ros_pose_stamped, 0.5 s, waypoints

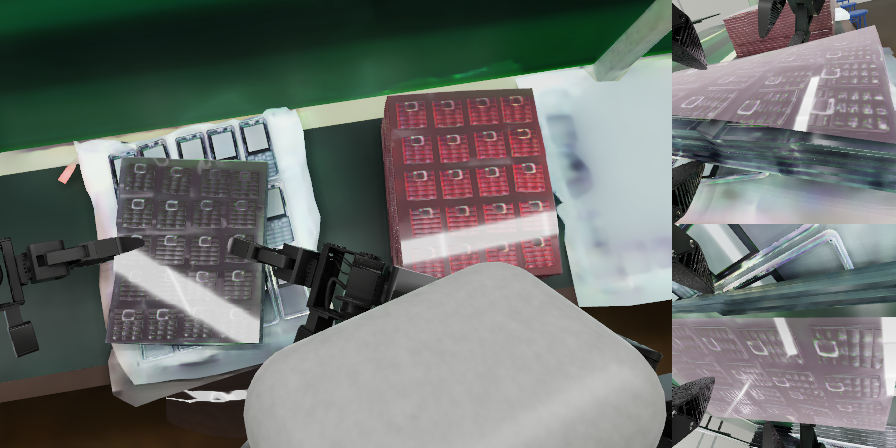R 321 163 74, 44 70 -57, 11 59 80, 82. L 350 348 79, 17 -81 -57, 10 59 -80, 86. Camera 152 33 882, 22 -3 -97, -15 -99 0
right_pose: {position: {x: 0.3210, y: 0.1628, z: 0.0736}, orientation: {x: 0.151, y: 0.873, z: 0.429, w: 0.177}}
right_gripper: {position: 0.0823}
left_pose: {position: {x: 0.3500, y: 0.3478, z: 0.0790}, orientation: {x: 0.003, y: 0.885, z: -0.455, w: 0.098}}
left_gripper: {position: 0.0858}

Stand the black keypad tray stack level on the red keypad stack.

right_pose: {position: {x: 0.3177, y: 0.1605, z: 0.0936}, orientation: {x: 0.146, y: 0.868, z: 0.440, w: 0.178}}
right_gripper: {position: 0.0611}
left_pose: {position: {x: 0.3518, y: 0.3510, z: 0.0967}, orientation: {x: 0.003, y: 0.880, z: -0.465, w: 0.100}}
left_gripper: {position: 0.0691}
